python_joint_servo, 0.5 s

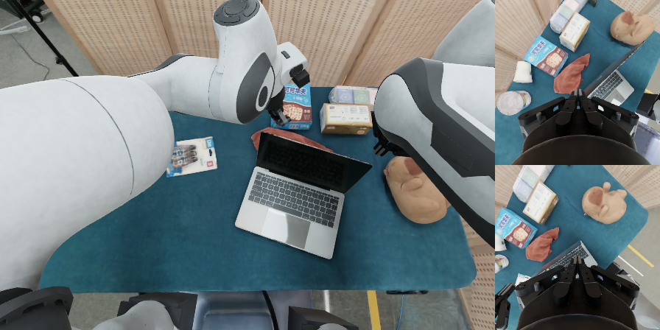R joints 8 -14 -10 -131 -2 115 3, 459 -268 305, -5 0 -100, -74 -67 4, 1. L joints -10 7 -15 -119 -16 137 -5, 542 -37 251, 8 -28 -96, -81 -57 10, 1. Camera 173 3 832, 37 3 -93, 11 -99 1
right.servo_j([0.139, -0.236, -0.166, -2.287, -0.040, 1.999, 0.047])
right.gripper.move(0.001)
left.servo_j([-0.171, 0.130, -0.258, -2.086, -0.285, 2.386, -0.082])
left.gripper.move(0.001)

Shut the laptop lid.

right.servo_j([0.160, -0.121, -0.181, -2.185, -0.018, 1.997, -0.133])
right.gripper.move(0.000)
left.servo_j([-0.223, 0.265, -0.288, -2.057, -0.357, 2.560, -0.226])
left.gripper.move(0.000)
